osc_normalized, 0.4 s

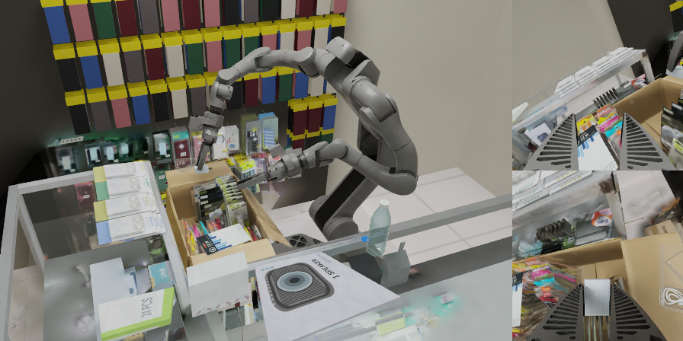R 556 -198 307, 41 27 -87, -10 -94 -34, 45. L 457 90 375, 94 -14 -31, -28 -85 -44, 79. Camera 898 1486 1443, -28 -78 -56, -94 34 0

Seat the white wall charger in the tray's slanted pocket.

[0.026, -0.656, -0.156, -0.427, 0.094, 0.494, 0.33, -0.142, 0.446, 0.091, -0.402, 0.171, 0.322, -0.61]
